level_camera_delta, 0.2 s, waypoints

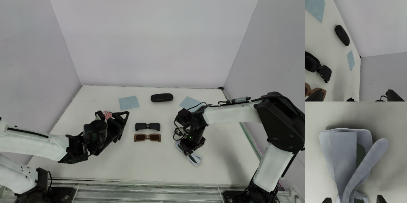R 190 652 383, -2 100 -4, 82 4 57, 49. L -121 496 441, 42 21 89, 33 -94 6, 76. Camera 679, 1 66 76, 100 -1 0

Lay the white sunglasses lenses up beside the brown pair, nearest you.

R500500500500500500495 L500500500500500500501
